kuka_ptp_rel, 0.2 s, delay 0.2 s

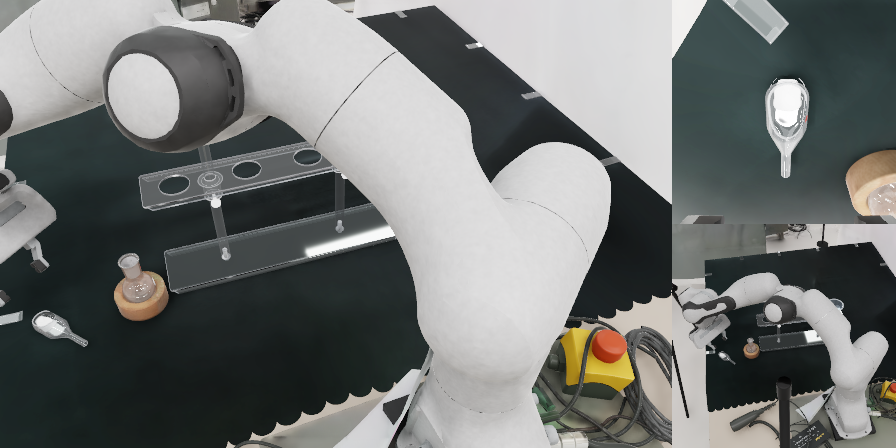R joints 36 62 26 -62 -15 86 62, 386 513 113, -42 -38 -82, 67 -74 0, 55. Camera -252 267 730, 67 -25 -70, -35 -94 0

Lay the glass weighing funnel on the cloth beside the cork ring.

END
